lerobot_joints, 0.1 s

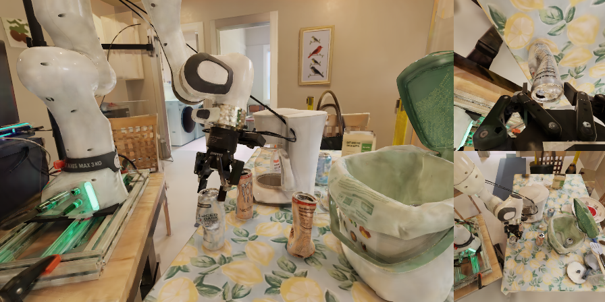R joints -8 1 -3 -158 -29 141 155, 301 -107 140, -30 -25 -92, 66 -75 0, 66. Camera 285 -620 384, 11 96 -25, 99 -13 -5
{"j1.pos": -7.8, "j2.pos": 1.5, "j3.pos": -3.3, "j4.pos": -157.7, "j5.pos": -29.5, "j6.pos": 141.1, "j7.pos": 155.3, "grip.pos": 75}

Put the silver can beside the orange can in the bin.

{"j1.pos": -7.9, "j2.pos": 1.8, "j3.pos": -3.3, "j4.pos": -157.6, "j5.pos": -29.6, "j6.pos": 141.2, "j7.pos": 155.7, "grip.pos": 75}
